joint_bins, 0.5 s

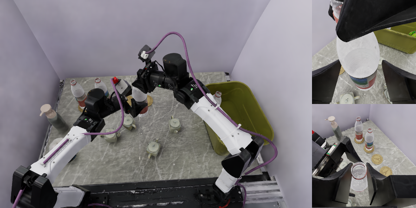R joints 36 98 110 -27 -22 -5, 366 40 414, 51 83 -23, 85 -52 0, 29. L joints -26 79 62 12 31 3, 355 37 320, 54 -84 -8, -84 -54 0, 84. Camera -124 -5 955, 57 -4 -82, -6 -100 0

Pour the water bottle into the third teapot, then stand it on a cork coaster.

128 128 128 128 128 128 71 126 133 133 128 126 127 238
